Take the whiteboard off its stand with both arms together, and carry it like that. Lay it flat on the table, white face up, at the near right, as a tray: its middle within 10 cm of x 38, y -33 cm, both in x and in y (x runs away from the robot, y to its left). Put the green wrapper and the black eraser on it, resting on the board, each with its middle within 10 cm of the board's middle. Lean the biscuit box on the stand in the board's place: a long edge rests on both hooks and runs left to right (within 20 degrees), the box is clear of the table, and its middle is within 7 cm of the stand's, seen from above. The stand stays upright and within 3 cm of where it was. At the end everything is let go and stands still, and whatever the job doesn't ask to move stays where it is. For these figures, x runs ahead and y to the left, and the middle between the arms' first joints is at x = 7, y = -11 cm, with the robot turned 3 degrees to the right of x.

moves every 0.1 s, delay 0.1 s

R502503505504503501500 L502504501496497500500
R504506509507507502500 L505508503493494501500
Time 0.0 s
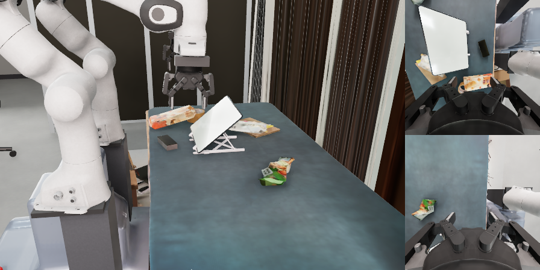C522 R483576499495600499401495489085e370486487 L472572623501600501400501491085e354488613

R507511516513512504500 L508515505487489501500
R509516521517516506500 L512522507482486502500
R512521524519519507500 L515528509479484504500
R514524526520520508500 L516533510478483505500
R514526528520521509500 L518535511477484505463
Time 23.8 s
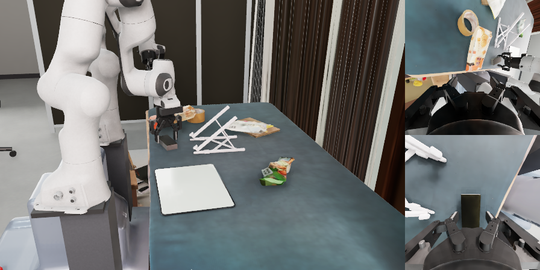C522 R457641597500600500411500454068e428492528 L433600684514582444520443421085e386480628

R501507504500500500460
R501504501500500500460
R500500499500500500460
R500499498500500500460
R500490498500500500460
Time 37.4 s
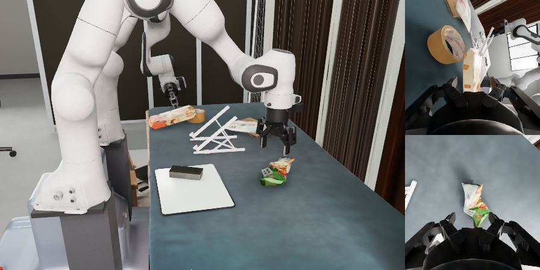C522 R554623525499600500566500425085e455499508 L462627674522536409483410461085e432508663

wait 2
R510503506 L502502492
R519506513500499500500 L504504484
R524517516 L506507478
R527529517500498500500 L507509475
R523542513 L508510475
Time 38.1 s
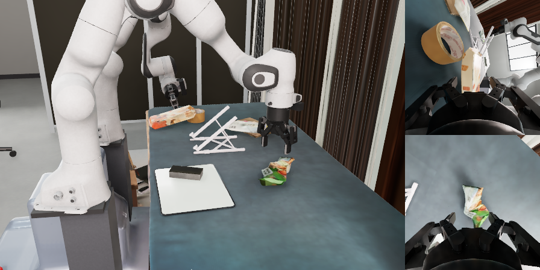C522 R556623527500600500567500426085e456500509 L463628670522534409484409462085e433508662

R518551509 L508510476
R516549506 L507509478
R514544505 L507508480
R513534504 L505505487
R513527504 L504502493
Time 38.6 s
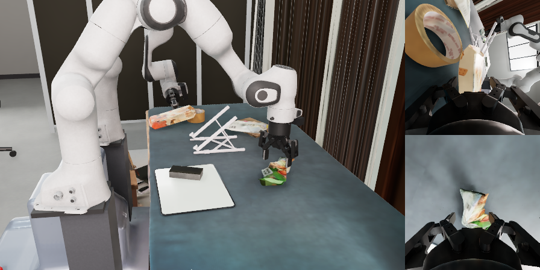C522 R558637529499600498568499427085e462508511 L464631661522534409484409462085e435508660

R513518504 L504500497
R513512504 L504500500
R512511505 L503499499503500499460
R511511505 L503498498503500499460
R510512505 L502496497502500499460
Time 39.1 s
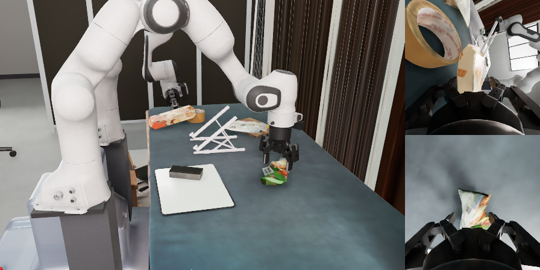C522 R559640529500600498568499427085e464510512 L465631660522535409484409461068e435507659

R509512505 L501495497501500499460
R508512505502500500460 L501495497501500500460
R506511504501500500460 L500495497501500500460
R504508503501500500460 L500495497501500500464
R502504502501500500460 L500495497501500500464
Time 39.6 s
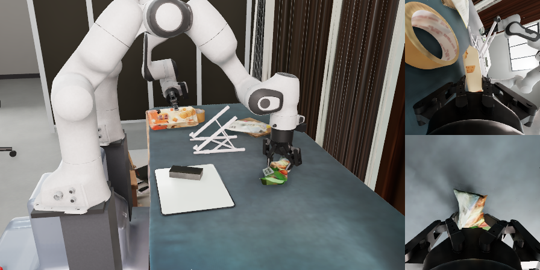C522 R561643530500600499568500427052e466512511 L465630660522535409483410461036e434505658

R501501498500500500460 L500496497501500500464
R500501496500501500460 L500497498
R499492495500501500464 L500488498
R499482495500501500464 L501479499
R498469496500501500464 L501467499
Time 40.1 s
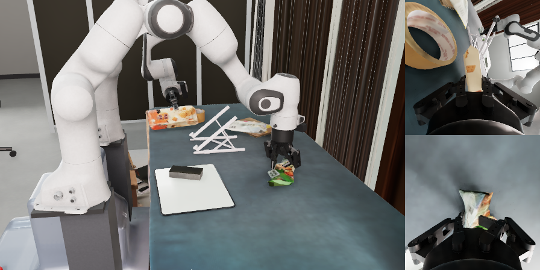C522 R562642531500600500568500427035e466513511 L465628659523536409482410460035e432503656

R498456496 L500456499
R495451496 L497455499
R493450496 L494459498500502503490
R491460495 L491472498500503504490
R490472494 L490484497500503504490
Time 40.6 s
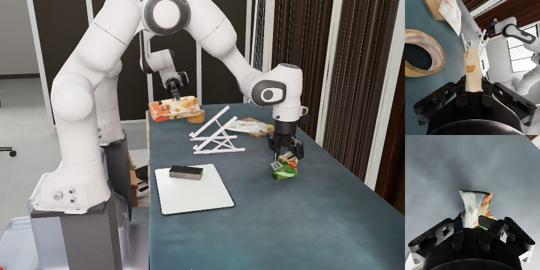C522 R564632532501600501568500427035e464510510 L467615660526536410481411459035e426497652

R489482493 L490493497499503504490
R489487492 L490497498499503504490
R489488492 L491499499499503504490
R490488493 L492498500499503504490
R491489494 L494498500499503503490
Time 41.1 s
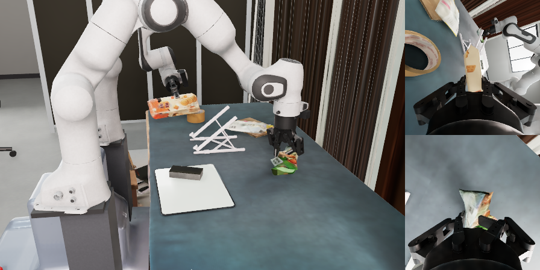C522 R563630531500600501568501427034e463508510 L466614659524536410482410459035e424495651

R493492496 L496498501500502502490
R496496498 L499498502
L501498503
R500502500 L502498503
R502503501 L502498502
